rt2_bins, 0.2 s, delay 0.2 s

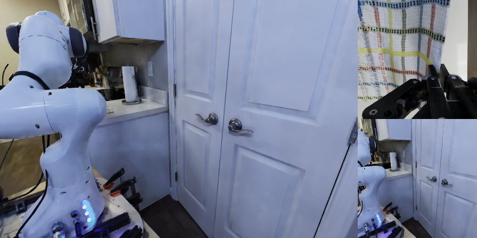R 738 -242 101, 11 -5 -99, 35 94 0, 9. Camera -500 63 330, 64 -69 -34, -73 -68 -1

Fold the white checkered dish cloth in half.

0 128 128 128 128 128 128 254
